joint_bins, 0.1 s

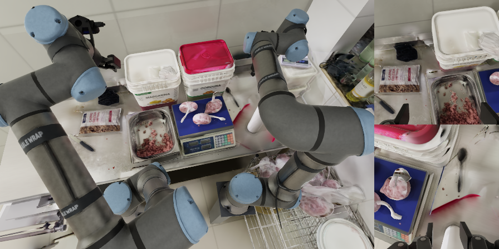R joints -99 -98 -91 -79 103 -35, 541 -407 366, 7 22 -97, 43 -88 -17, 36. L joints -60 -57 -96 -91 77 27, 377 244 603, 47 2 -88, 0 -100 -2, 87. Camera -167 -18 1122, 50 -3 -87, -8 -100 -1

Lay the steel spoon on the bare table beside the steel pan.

128 128 128 128 128 128 104 128 128 128 128 128 128 255
